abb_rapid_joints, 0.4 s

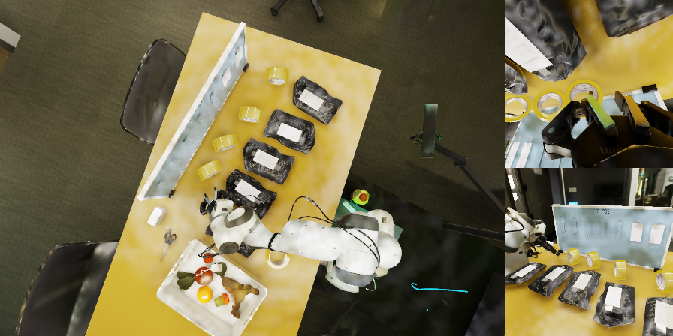R joints 20 17 -2 -113 -55 143 89, 681 136 96, 52 -34 -78, 51 86 -3, 46. Camera 529 31 1432, 3 -6 -100, -89 -46 0
MoveAbsJ [19.6,17.0,-2.5,-112.9,-54.9,143.1,89.3], vmax, fine, tool0;
g_MoveTo 46.0;

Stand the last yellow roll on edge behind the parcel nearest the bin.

MoveAbsJ [15.9,11.1,3.0,-117.5,-34.4,136.7,64.8], vmax, fine, tool0;
g_MoveTo 45.3;
